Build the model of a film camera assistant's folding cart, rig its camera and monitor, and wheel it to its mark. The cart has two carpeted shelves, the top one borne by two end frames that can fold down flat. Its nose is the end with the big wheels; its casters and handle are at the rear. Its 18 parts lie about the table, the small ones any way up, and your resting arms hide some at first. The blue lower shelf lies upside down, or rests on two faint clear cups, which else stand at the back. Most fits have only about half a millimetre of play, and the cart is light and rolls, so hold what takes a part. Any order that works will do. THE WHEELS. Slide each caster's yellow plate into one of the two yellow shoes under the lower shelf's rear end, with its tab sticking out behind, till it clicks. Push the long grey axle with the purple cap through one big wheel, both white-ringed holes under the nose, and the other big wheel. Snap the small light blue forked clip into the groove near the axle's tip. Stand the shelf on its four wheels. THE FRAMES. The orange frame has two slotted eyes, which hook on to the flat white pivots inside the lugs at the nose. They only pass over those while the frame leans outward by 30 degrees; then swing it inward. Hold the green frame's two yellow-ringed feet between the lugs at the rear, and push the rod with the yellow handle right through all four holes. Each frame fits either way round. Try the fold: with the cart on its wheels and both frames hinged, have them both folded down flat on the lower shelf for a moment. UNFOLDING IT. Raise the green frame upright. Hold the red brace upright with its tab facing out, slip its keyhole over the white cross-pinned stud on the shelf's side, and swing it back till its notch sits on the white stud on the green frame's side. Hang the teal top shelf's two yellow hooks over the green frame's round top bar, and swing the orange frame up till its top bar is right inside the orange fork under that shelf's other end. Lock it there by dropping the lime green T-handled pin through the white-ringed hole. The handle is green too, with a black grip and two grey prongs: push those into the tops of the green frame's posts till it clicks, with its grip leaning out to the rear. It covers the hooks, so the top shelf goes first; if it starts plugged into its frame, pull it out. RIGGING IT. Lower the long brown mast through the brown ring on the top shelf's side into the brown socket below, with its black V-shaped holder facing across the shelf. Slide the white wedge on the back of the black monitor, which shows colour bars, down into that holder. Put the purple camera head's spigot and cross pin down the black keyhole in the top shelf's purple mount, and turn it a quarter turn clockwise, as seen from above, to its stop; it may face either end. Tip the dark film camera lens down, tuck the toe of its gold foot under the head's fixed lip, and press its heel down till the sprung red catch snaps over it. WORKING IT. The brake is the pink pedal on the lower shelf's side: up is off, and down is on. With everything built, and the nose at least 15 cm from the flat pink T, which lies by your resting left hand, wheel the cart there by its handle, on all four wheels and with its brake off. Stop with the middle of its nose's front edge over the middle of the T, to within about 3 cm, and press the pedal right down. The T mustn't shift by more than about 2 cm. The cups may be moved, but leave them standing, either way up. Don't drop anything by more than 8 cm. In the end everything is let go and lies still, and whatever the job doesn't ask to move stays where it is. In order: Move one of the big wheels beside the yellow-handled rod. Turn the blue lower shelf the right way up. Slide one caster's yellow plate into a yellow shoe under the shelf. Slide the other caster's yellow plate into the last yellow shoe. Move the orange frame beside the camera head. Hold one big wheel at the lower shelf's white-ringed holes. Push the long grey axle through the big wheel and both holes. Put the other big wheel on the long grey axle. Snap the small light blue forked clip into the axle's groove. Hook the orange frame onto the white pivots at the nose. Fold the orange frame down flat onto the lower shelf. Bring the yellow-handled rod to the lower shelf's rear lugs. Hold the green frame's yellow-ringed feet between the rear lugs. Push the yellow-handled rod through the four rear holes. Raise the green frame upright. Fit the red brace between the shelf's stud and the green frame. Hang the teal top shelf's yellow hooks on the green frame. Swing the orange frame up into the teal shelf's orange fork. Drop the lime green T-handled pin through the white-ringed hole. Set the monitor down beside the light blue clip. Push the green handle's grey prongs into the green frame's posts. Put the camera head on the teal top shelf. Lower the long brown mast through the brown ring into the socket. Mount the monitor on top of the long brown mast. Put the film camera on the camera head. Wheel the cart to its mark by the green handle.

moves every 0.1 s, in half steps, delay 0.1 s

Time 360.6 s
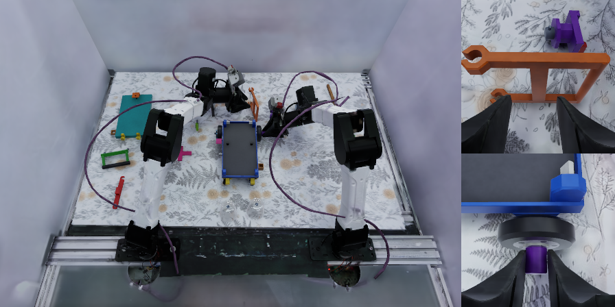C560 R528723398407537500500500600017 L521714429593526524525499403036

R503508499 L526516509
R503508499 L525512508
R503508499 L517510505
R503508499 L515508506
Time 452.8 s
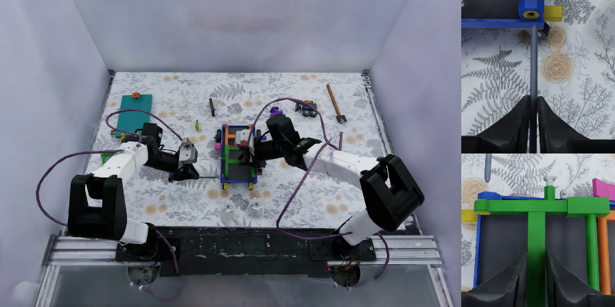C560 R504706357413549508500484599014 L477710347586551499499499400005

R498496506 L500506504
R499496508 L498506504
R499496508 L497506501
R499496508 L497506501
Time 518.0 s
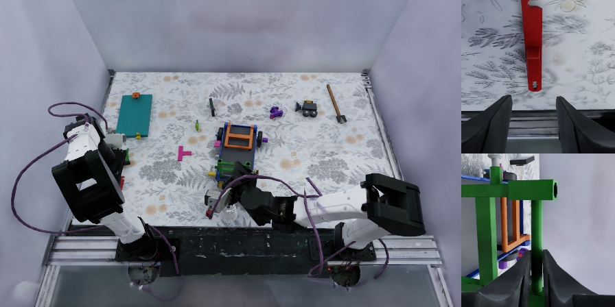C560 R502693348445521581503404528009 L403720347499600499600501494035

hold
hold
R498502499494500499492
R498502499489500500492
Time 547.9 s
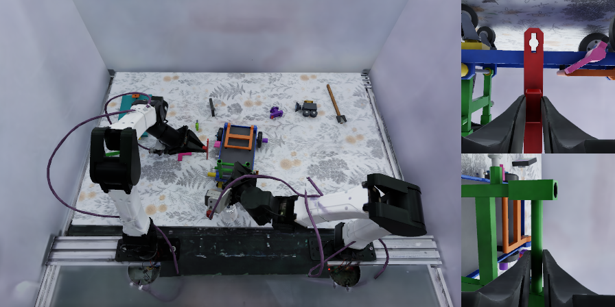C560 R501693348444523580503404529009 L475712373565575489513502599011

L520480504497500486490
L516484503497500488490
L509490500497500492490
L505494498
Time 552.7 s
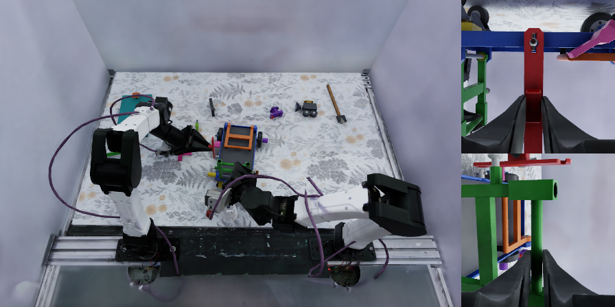C560 R501693348444523580503404529009 L481710372571570490513502599011

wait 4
L503500499
L507500499
L511500500
L511500500
L513500499
L516500498
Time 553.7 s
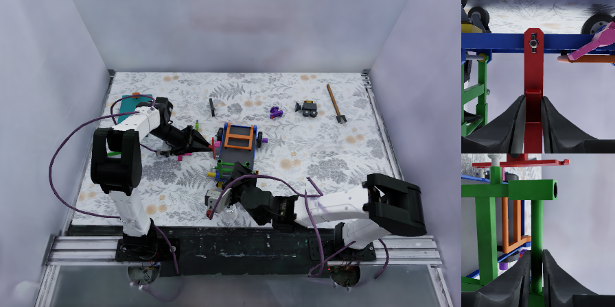C560 R501693348444523580503404529009 L481710372571570489513502599011

L518500499
L516500498
L513498499
L512500498
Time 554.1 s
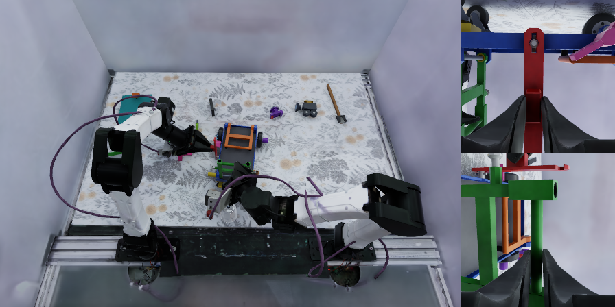C560 R502693348444522580503404529009 L483710372571570489513503599011

L509500500
L504500500
hold
hold
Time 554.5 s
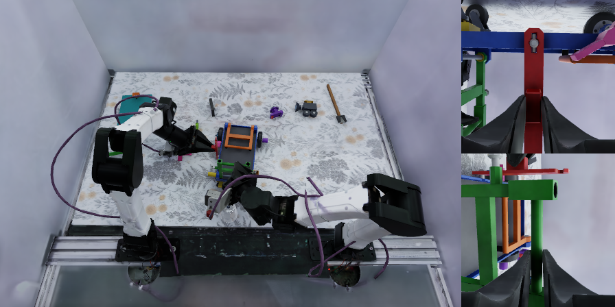C560 R502693348444522580503404529009 L483710372571570489513503599011

hold
hold
hold
hold
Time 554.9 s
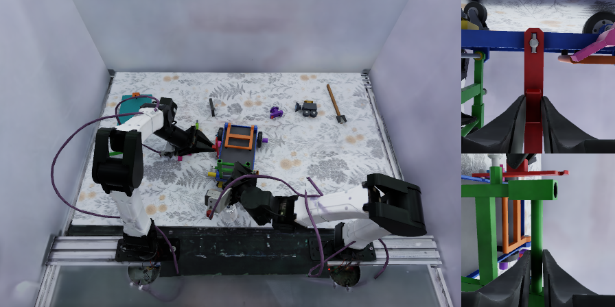C560 R502693348444523580503404529009 L484710372571569489512504599011

hold
hold
hold
hold
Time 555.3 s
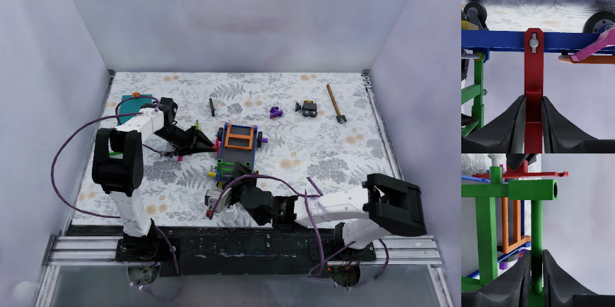C560 R502693348444523580503404529009 L484710372571569489512503599011

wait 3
R500500500497500501492 L498500499506500501490
R501500503496500500492 L497500497513500499490
R500500504493500501492 L496500494525502498490
R499500506491500500492 L497500492534502497490
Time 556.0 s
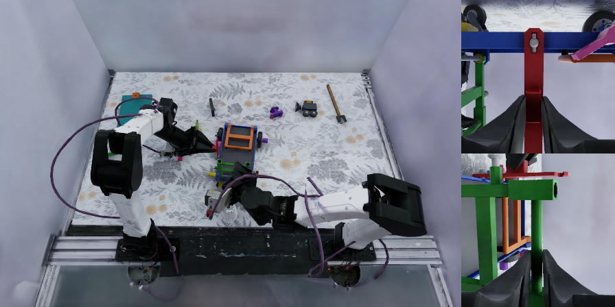C560 R501693348444523579503405530009 L484710371571570493512498599011

R500500509488502502492 L499500493541502496490
R500500509488502502492 L499502493544502495490
R500500509488502502492 L500502496546502494490
R502500510489502500492 L502504496549502493490
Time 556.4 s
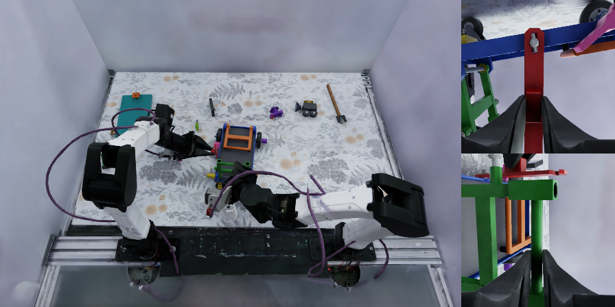C560 R501693348443526578504406534009 L483710368572569507512479597011

R502500510492502499492 L503504497549502493490
R503500508 L503504499549502493490
R504500506 L502506501549502493490
R504500506 L502506501549502493490
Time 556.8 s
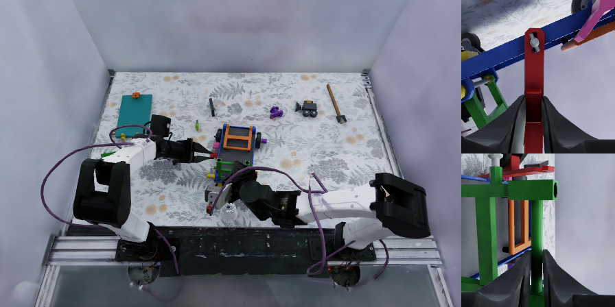C560 R501693349443528577504407537009 L483710367574564522511457589011

R504498506 L503504503542502494490
R505500504 L505504504532502496490
R503500503 L505502509520502498490
L503500508513502499490
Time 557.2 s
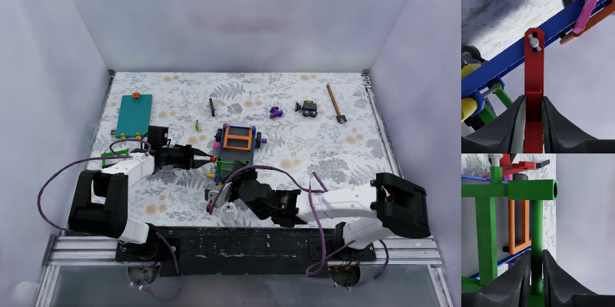C560 R501693350443529577504408538009 L483711366575558532510442581011

L503500508509502500490
L503500508507502499490
L503498508507502499490
L503498508507502499490
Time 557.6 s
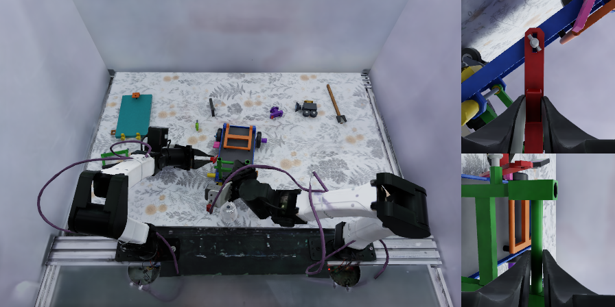C560 R501693350444530577504408538009 L483711366575557532510441580011

L501498507
L501498507
L501498507
L502498505
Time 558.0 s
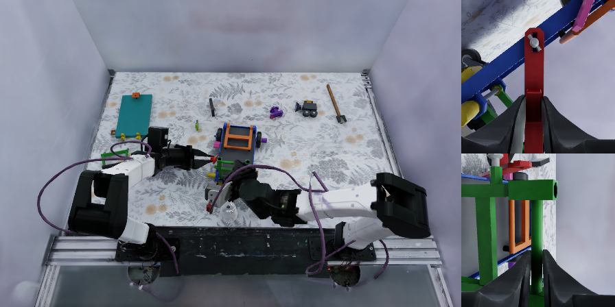C560 R502693350444529577504408538009 L483711366576556533510440580011

L500498504
L500498504
hold
hold
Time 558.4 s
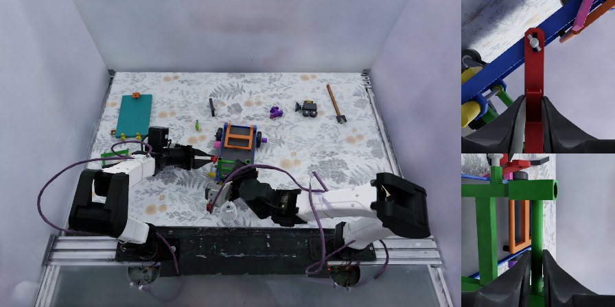C560 R502693350444529578504408538009 L483711366576556533510440579011

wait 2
R501500498502500501492
R499500497504500500492 L499498502
R500500496506500501492
R501500494509500500492
R499500493509500500492
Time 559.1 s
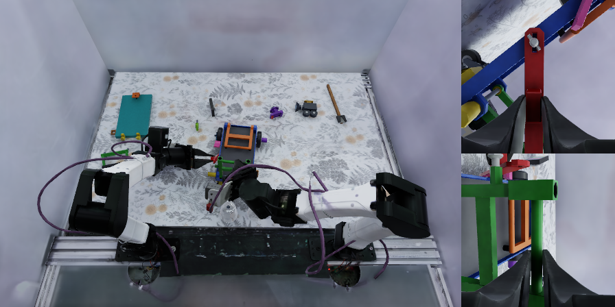C560 R502693350445529578504407537009 L483711367576556533510439579011

R500500491510498498492
R500502491509498500492
R500502491507498499492
R501502492506498501492
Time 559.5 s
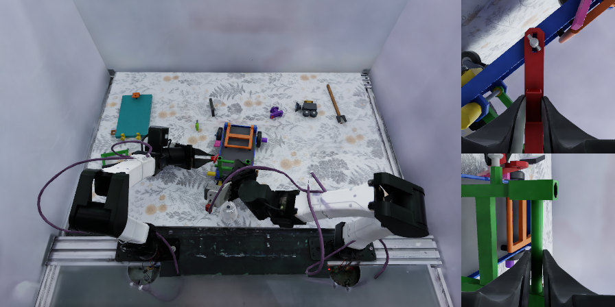C560 R502693350445527579504406535009 L483711367576556534510439578011

R501502492
R501502494
R500502496
hold
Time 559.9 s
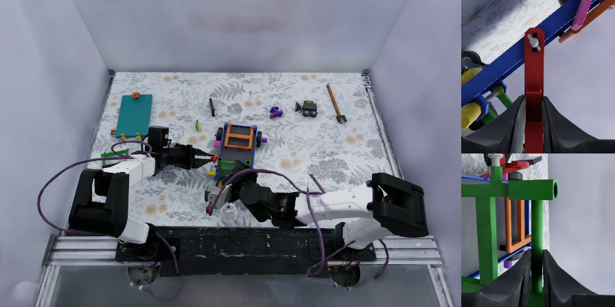C560 R502693349445525579504406533009 L483711367576556533510439578011

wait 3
R499502502498500499492 L499500497503500499490
R501502503496500500492 L499502497505500498490
R500502504494500499492 L500502496510500498490
R499502506491498500492 L501504494514500497490
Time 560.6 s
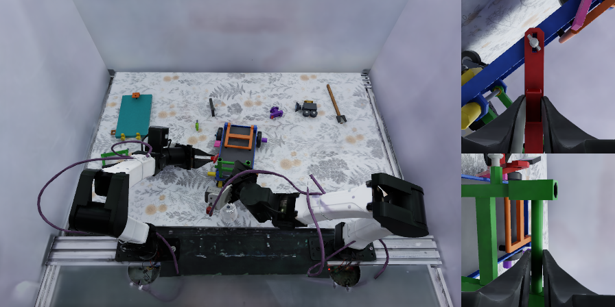C560 R502693349445525579504406533009 L483711367576555534510438578011

R499500506491498500492 L501504494516500498490
R499498506493500501492 L500502496516500498490
R498498504493498501492 L499502497516500498490
R498498504493498501492 L497504497518500499490
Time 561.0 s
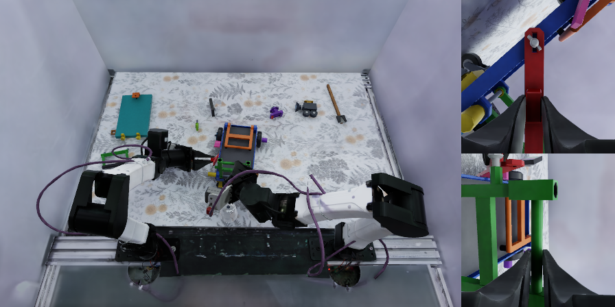C560 R502693349445526579503406533009 L483711366577553537510434575011

R498498504493498501492 L497504497519500497490
R499498502493498501492 L498504495519498497490
L500504496519500497490
L500504496518500499490
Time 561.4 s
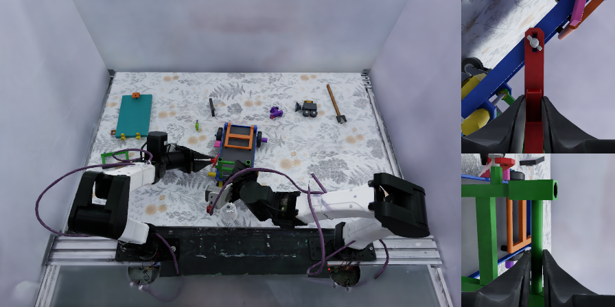C560 R502693349444528578503407535009 L483712366578549540509429570011

L497504497518498499490
L497502497518498499490
L497502497515498500490
L499502497511498500490
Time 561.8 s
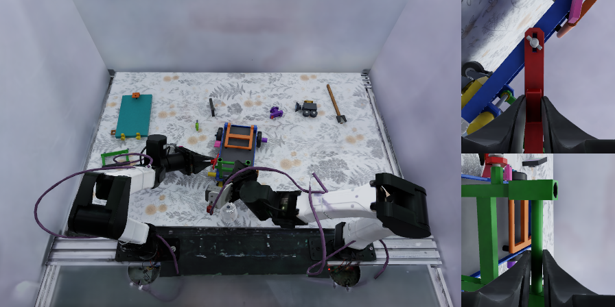C560 R502693349444528578503407536009 L483712366578546543508425566011

L498502499508500501490
L498500499508500501490
L498500499508500501490
L500500500504500502490
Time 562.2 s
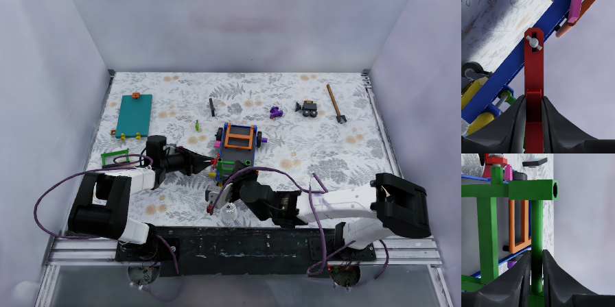C560 R502693349444528578503407536009 L483712366578545544507424565011

L502500501500500500490
hold
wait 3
L503500499499500502514
L503500499499500502512
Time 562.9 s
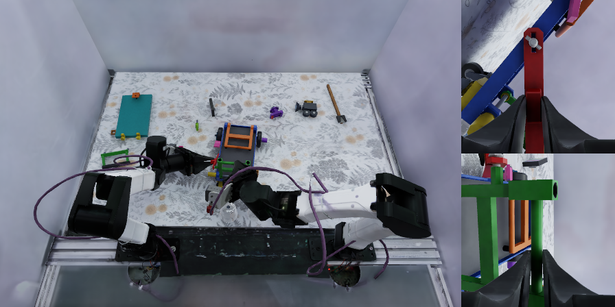C560 R502693349444528578503407536009 L483712366578545544507424565011

L503500499498500499511
hold
hold
hold
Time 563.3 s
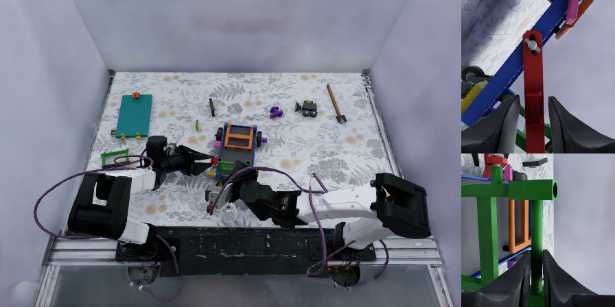C560 R502693349444528578503407536009 L483712366577545545508423563023

L492496499
L483492499
L476488500
L471486501
L473484501
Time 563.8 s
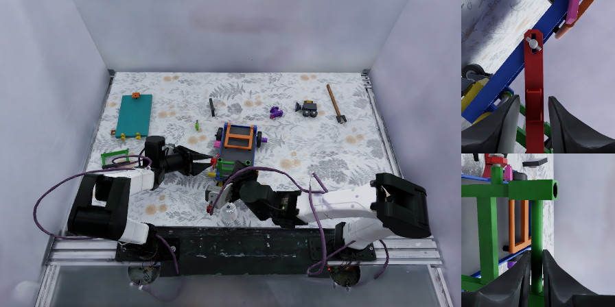C560 R502693349444528578503407536009 L481711366577545545507424565023

L481486498
L484488497
L484488497
L482486501
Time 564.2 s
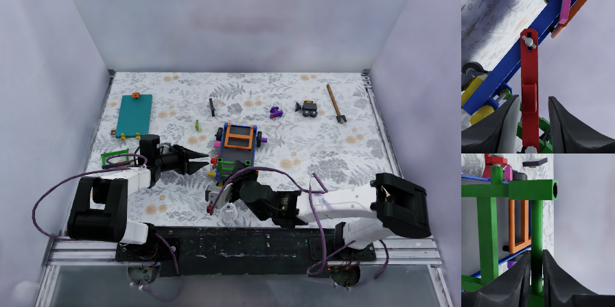C560 R502693349444528578503407536009 L478711366577545545507424565023

L480484500
L487486499
L493490497
L497492497
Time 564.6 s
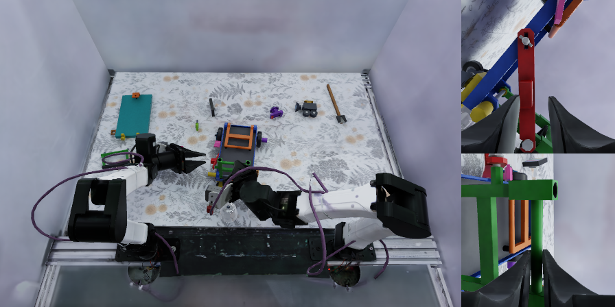C560 R502693349444528578503407536009 L476710367577546545507424565023

L496492498
L496492500
L497490501
L497492501
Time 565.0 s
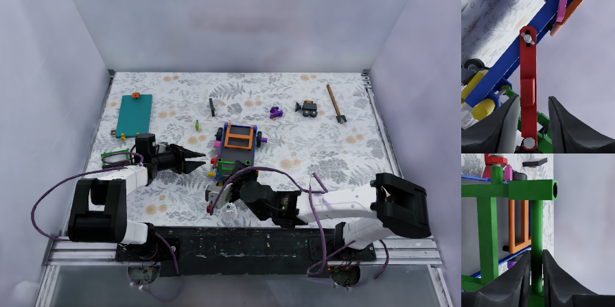C560 R502693349444528578504407536009 L476709366578545544507424565023

L498496499
hold
hold
hold
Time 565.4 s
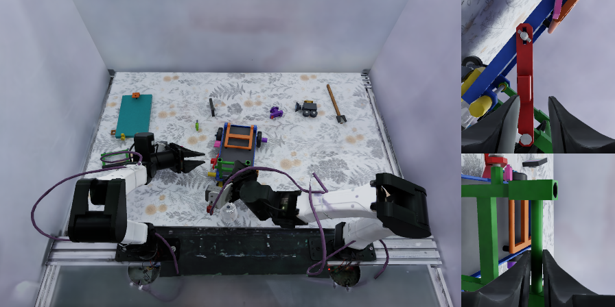C560 R502693349444528578504407536009 L476709366578545543507425565023

hold
hold
R508500501500494500492
R517500501500488500492
R539500500503474499492
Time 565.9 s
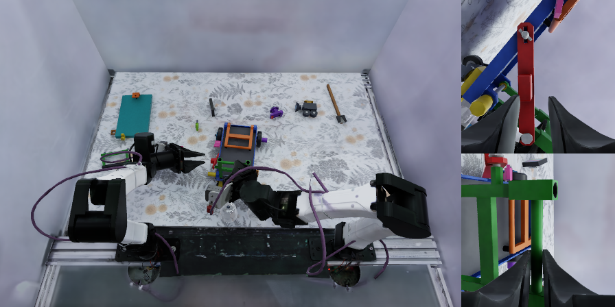C560 R502693350443528577504407537009 L476709366578545543507425565023

R559500495503464497492
R570500495503452497492
R569500497504446495492
R568502503503444493492 L483500508501500503540
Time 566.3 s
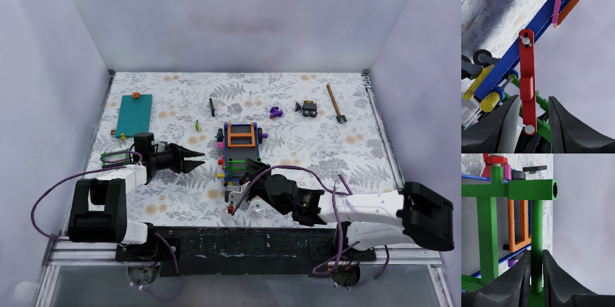C560 R513692351430526566500407537009 L476709366578545543507425565023

R564508504504440491492 L465500515501500503540
R551516498503442488492 L439500526503502503540
R536518492502440490492 L424508524500504504530
R524514484501442492492 L423514517498506506526
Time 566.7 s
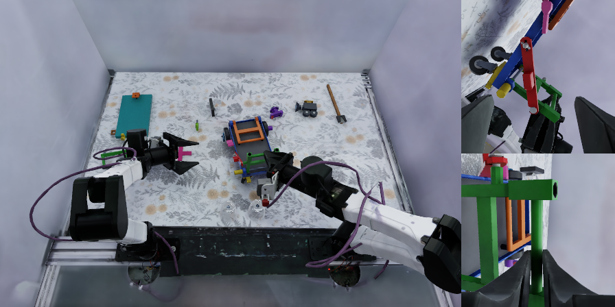C560 R526692357419526553492407535009 L467707372576545548507422562078

R525512487501438494492 L429514508505510518514
R530508491500436496492 L437514503514514528500
R523502492501440498492 L450514500523516538500
R513496486500446500492 L458518497526514542500
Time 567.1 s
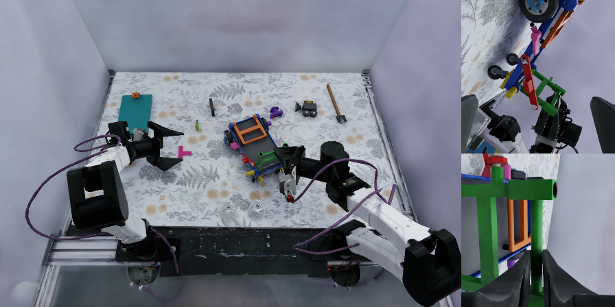C560 R534693360411528535484407533009 L455705377572548550517418555091

R496498474500460500492 L462526497524510545500
R490500467498470499492 L461524499525508548500
R485500465496478500492 L458516506530506552500
R485500469495482502492 L456508511533504554500
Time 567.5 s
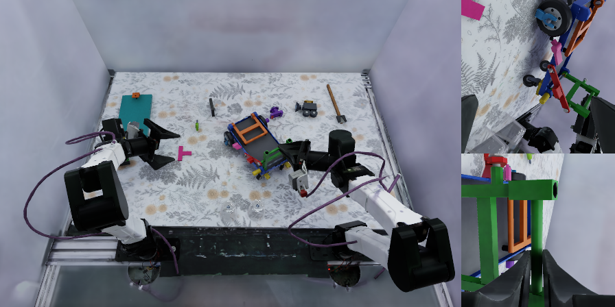C560 R536693361408528528480406528009 L450707377564555553536417543091

R486502472492484503492 L455508513533504556500
R486502472492484503492 L452510516531502555500
R485502474492486503492 L451510518530502557500
R488502477492488503492 L447510521530502557500
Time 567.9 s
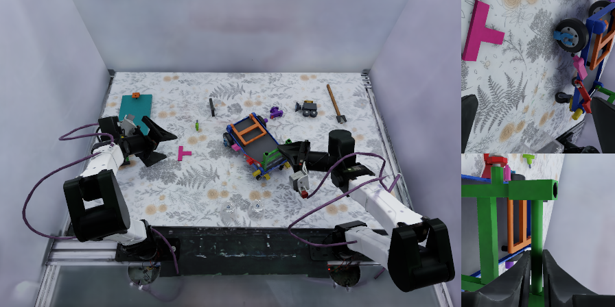C560 R536693360407528525479406528009 L446707378553560560555422529091

R490502483492490503492 L447508523531502559500
R492500488495494502492 L447506523531502559500
R494500493 L447508523531500559500
R497500497 L449508522528500560500
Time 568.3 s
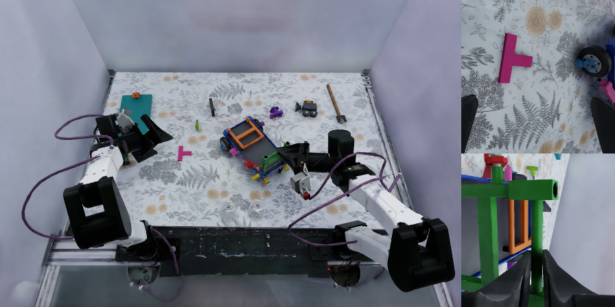C560 R535693358406528521479407529009 L439705381539561569574435517091

L450514520527500559500
L449516517524500560500
L452516516524500560500
L452514516523498562500
